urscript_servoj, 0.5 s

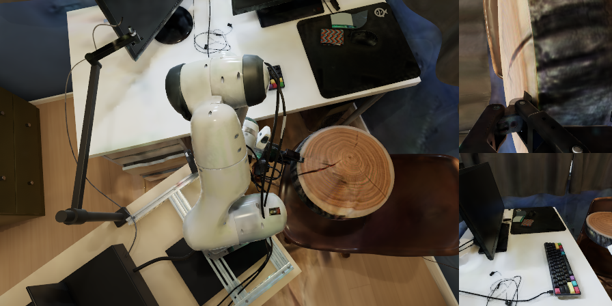R joints 66 45 -16 -144 -74 115 96, 21 -344 11, -78 -59 -21, 16 14 -98, 69. Camera 2 -11 1046, 21 -12 -97, -59 -81 -3
servoj([1.1497, 0.7883, -0.2738, -2.5180, -1.2997, 1.9986, 1.6793])
rq_move(55)

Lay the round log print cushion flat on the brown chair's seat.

servoj([1.0532, 1.0467, -0.2797, -2.3325, -1.3137, 2.0916, 1.7593])
rq_move(166)
